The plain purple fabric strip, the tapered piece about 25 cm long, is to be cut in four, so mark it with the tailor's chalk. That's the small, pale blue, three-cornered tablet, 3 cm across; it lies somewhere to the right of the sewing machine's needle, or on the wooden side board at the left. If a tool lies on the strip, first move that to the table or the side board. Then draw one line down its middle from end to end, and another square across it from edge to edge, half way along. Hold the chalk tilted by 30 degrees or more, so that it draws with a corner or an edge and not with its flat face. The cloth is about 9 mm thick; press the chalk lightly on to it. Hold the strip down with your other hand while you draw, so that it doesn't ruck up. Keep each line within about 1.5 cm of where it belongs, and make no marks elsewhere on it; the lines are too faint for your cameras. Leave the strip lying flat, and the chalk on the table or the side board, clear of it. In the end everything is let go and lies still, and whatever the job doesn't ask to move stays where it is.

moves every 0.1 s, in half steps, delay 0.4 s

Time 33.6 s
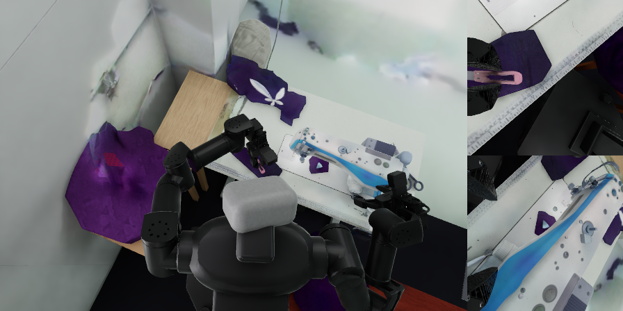C570 R630783322481583552594501533093e609759226 L534825358515595473413500451019e458745323

L385510519500458500490
L401514516500464500490
L441530505498480501490
L475544499500492500490
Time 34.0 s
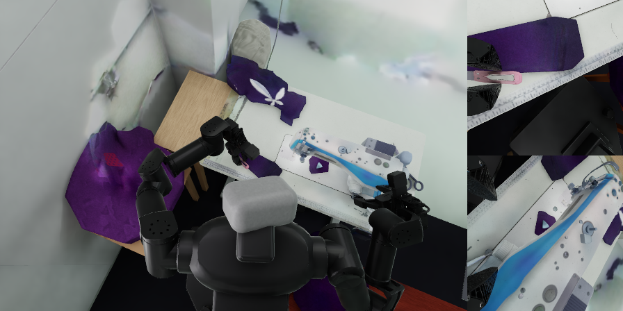C570 R630783322481583552594501533093e609759226 L513826362522595478430500429019e438747318

L496540495
L500532492
L503518495
L503510495
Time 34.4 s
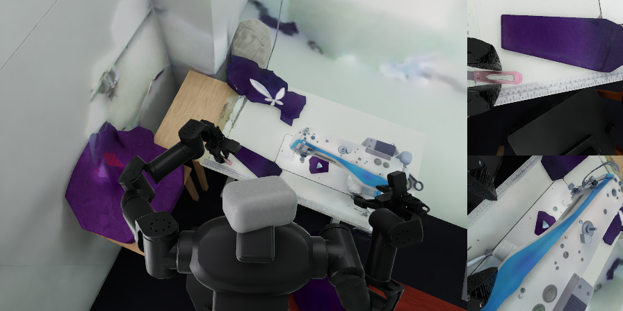C570 R630783322481583552594501533093e609759226 L496830366526595484446500416019e426748311

L503504497
L503504495
L503504495
L501504496
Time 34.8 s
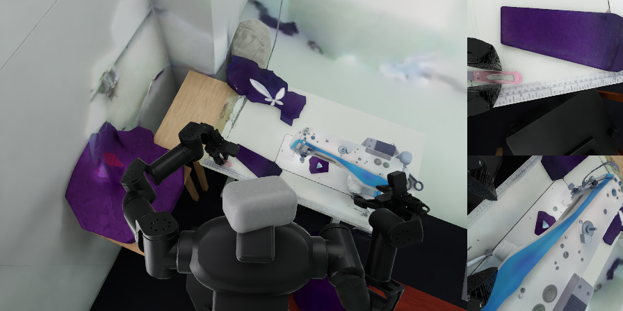C570 R630783322481583552594501533093e609759226 L496834366526595484447500415019e427749311

L501502498
hold
hold
L502500499500500500525
L502500499500500500525
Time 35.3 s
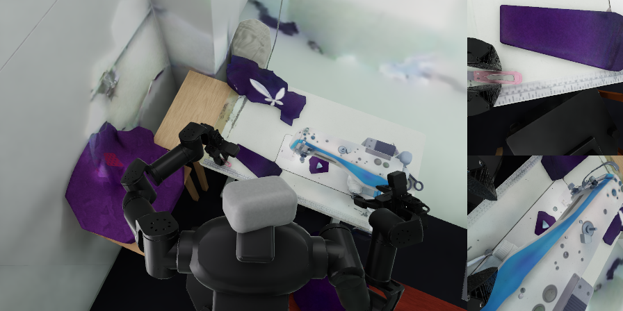C570 R630783322481583552594501533093e609759226 L496835366526595484447500415019e427749311

L500500500498500501520
L500500500498500501508
hold
hold
hold
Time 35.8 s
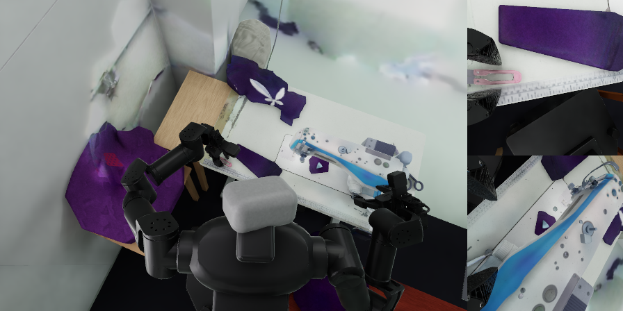C570 R630783322481583552594501533093e609759226 L496835365526595484447500415040e427749311

hold
L500486500
L500472500
L509452502
L518440503
L540446503
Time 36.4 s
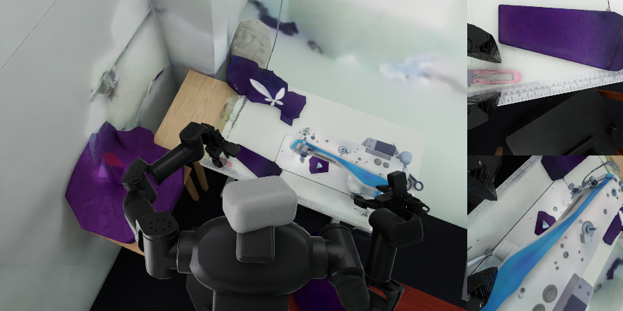C570 R630783322481583552594501533093e609759226 L496834365526595483446499416042e427749311

L554458501
L551470498
L539480497
L517492501
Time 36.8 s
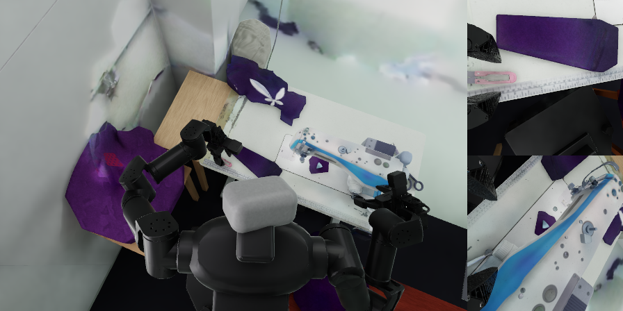C570 R630783322481583552594501533093e609759226 L499826365525595483447499415042e427748312

L506496500
hold
hold
R487512498507502502491
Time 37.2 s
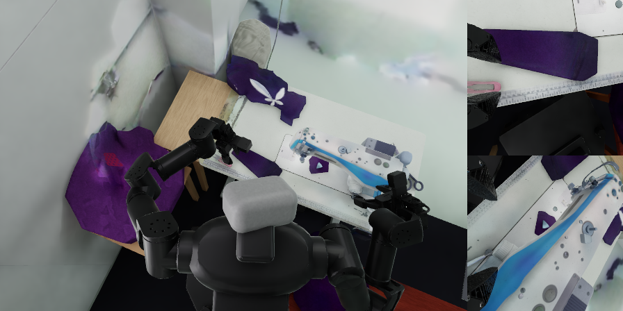C570 R630783322481583552594501533093e608760226 L508820364526595483447499415042e431747314

R475524493514504504491
R448548486528506509470
R430566481538510510474e332476389
R421588488544514516464e402394337
R424606489548514515476e472358339
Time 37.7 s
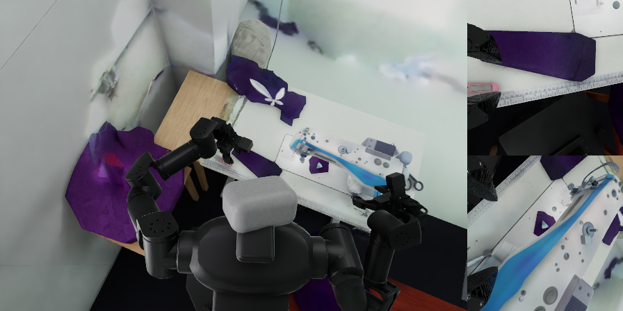C570 R628785321481582555595501532089e603761223 L508820364526595483446499416042e431747315

R428628511547518520484e482422418
R439640528544520523493e484496494
R454626565531512520500
R470602596518506513500
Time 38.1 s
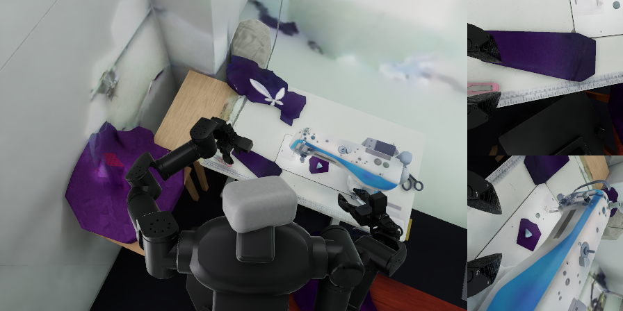C570 R614797324479559578595495530048e579758208 L508820364526595483446500416042e431747315

R495552618514502504500e548562586
R504534613e567542578
R506518584
R500512558
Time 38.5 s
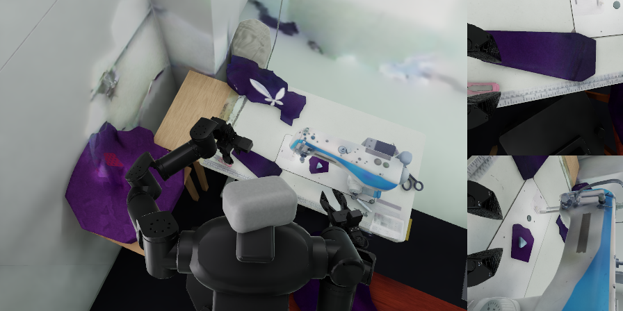C570 R607819333482538591598499520042e579756207 L508820364526595483446500416042e431747315

R502508527e526504519
R499502511e522496504
R498504499
R498504499
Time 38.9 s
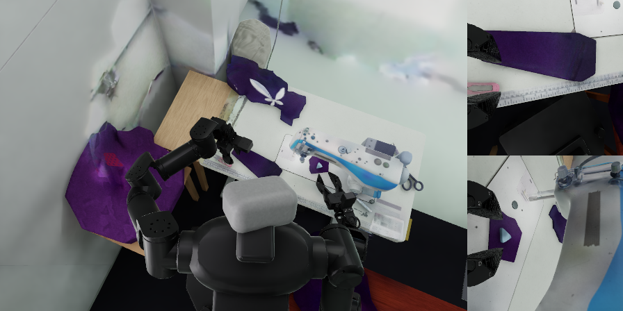C570 R608825352482534592598500519042e587765221 L508820364526595483446499416042e431747315

hold
hold
hold
hold
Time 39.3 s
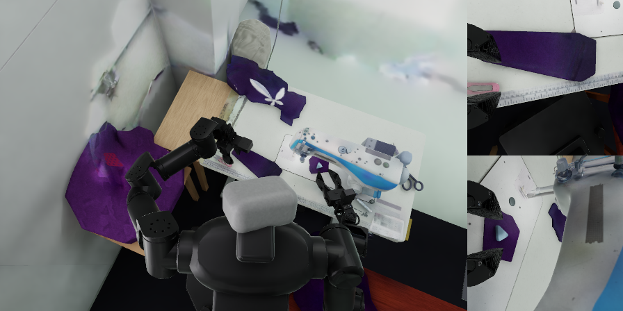C570 R608826355482534592598500519042e590766223 L508820364526595483446499416042e431747315

R496508514500498500500
R493514527500494500500
R490518538500492500500e538506537
R493520540500492500500e543504540
R492522523
R495518510
R496514501
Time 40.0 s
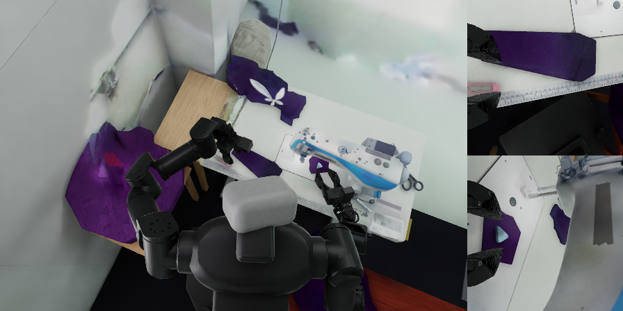C570 R607828358480534592598500522042e592767226 L508820364526595483446499416042e431747315

R496512499e514496504
R496506499e515494502
R498504499
hold
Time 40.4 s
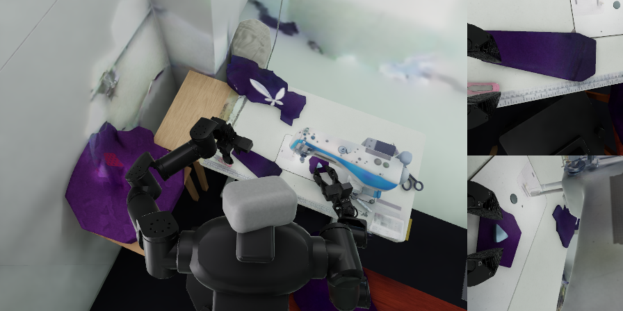C570 R607832361477535591597500524042e596768231 L508820364526595483446499416042e431747315

hold
hold
hold
R500500506
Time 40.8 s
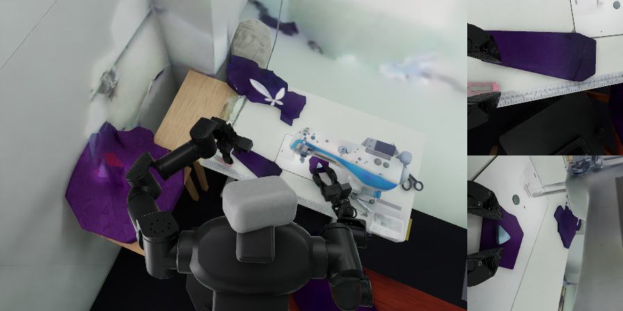C570 R606834361477534591597500525042e598767232 L508820364526595483446499416042e431747315

R499498511
R498498509502500499460
R499500504500500500460
R501502502500500500470
R500502500500500500474
R500502500500500500474
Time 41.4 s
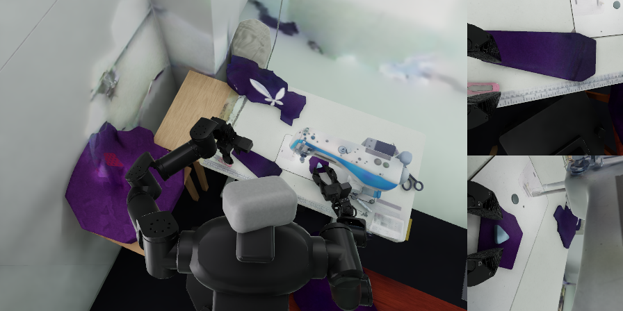C570 R606833362477534591597500525037e598767232 L508820364526595483446499416042e431747315

R498502501500500500474
R497482490 L514502492500492492500
R497462482 L530504483500486485500
R481460456500490500490e523468450 L553508466497478476500
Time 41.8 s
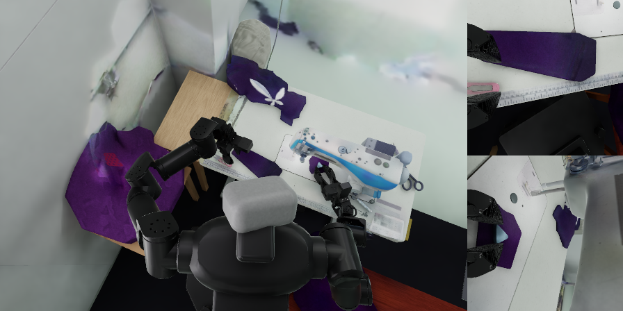C570 R606833362477534591597500525028e598767232 L508820364526595483446499416042e431748314

R462468434499478498490e526462447 L569508457497470468500
R438488416499462498490 L577512448496466464500
R429494414500450500490 L581512443495464462500
R435506434498444499490 L585510442495462460500
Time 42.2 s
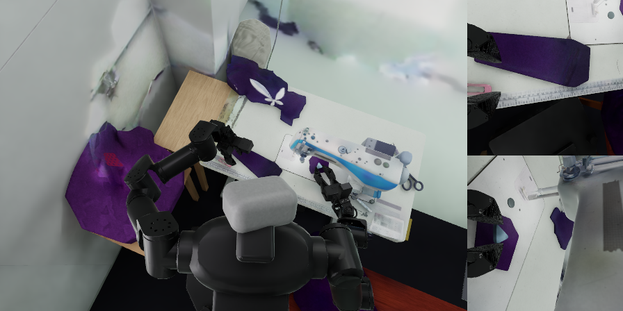C570 R605829360475534591597501526028e599765228 L512820363534593486453504412042e430750311

R442510457499442498490 L586508439495462460500
R448508478502444499490 L585510440495462460500
R450510485500446500490 L585510440495462460500
R462522497500462500490 L585512440494462458505
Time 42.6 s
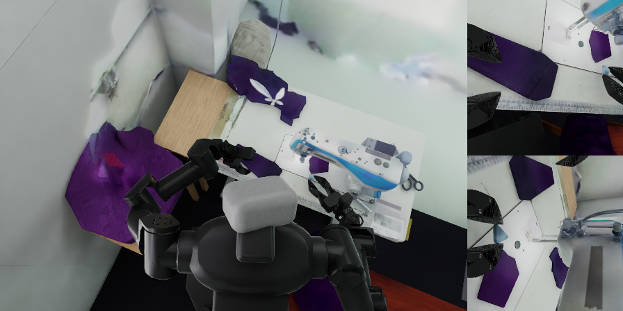C570 R591826344449534579584500554028e606760223 L528822355559581498480512403042e429761297

R471530506502478499490e484528559 L585512440494464458505
R480530504500490500490e479524535 L577516442491466463500
R492518509 L572516446492466467500e558512406
R499512504 L555512459495474474500
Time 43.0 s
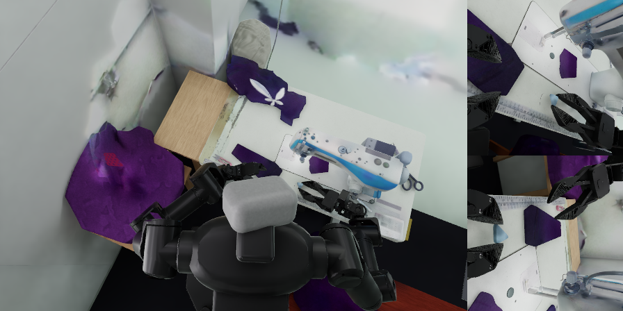C570 R580829337422535553556500583028e613761234 L546823345578560517511513401043e435771276

R498510501 L542514465494482481500
R499508498 L520506484497490488500
R501508498 L509506487e501500498
R501508496
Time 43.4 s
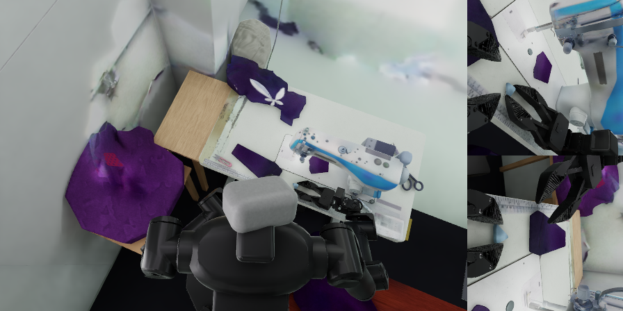C570 R577834338419535547550500586028e610764242 L561824336585539536537505407046e444775257

R501508496
R501508496
R501508496
R501508496
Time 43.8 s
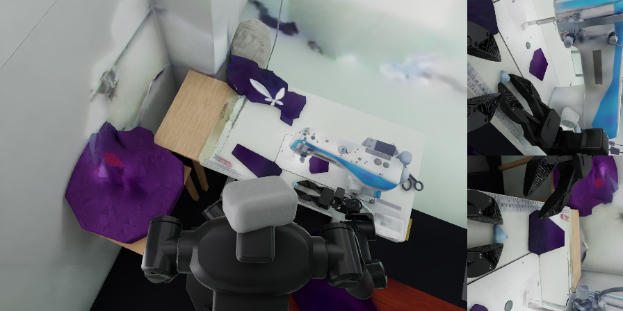C570 R576834338419534547550499587028e610765243 L565825333585534540543500410046e448776252

R501508496
R501508496
R501508496
R501508496
R501506496
R501506496
R499504498498500501521
R500498500500500500521
R512486492499500498518
R525474484499500498508
R546466478498504494513
R556468471495506489511
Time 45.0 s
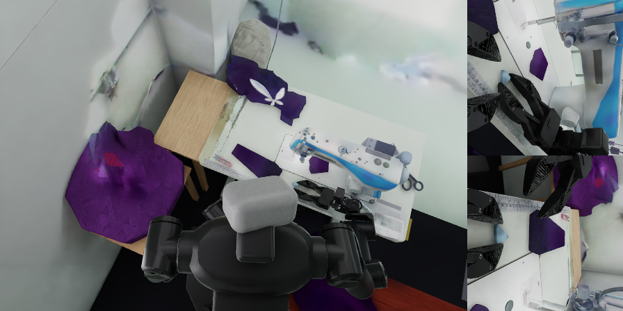C570 R576834338419534547550500586035e610764242 L565825333585534540543500410046e447776252

R550472473494504487514
R539478478495502489509
R519484488498502494506
R506490498
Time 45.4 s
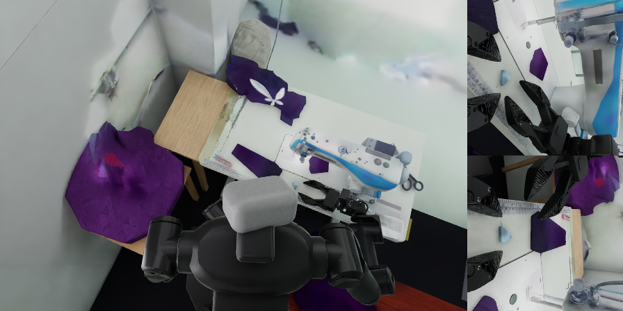C570 R584830334421539548552501585055e615760236 L565825333585534540543500410046e447776252

R498494501
R499496504
R501496504
R501494504
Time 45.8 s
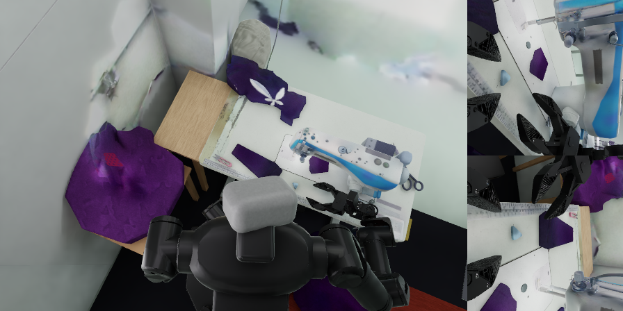C570 R589827331424544548553500585064e619755231 L565825333585534540543500410046e448776252

R501496502
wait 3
L514510506
L531518514
L550526521
L560532526500502500500e545506562
L547532520e531502562
L533528513
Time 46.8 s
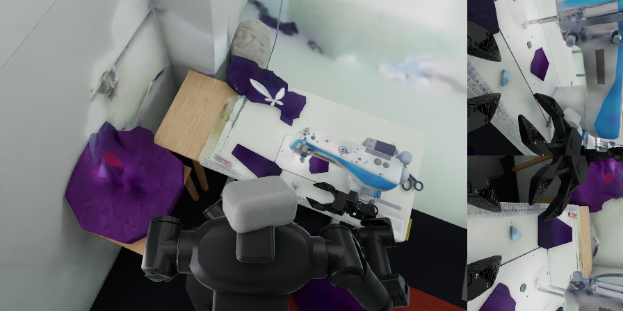C570 R589827331424544548553500585064e619754230 L566827333585534540543500410046e449776254

L517524501
L508518500
L502510499e494498521
L500508500e491498519
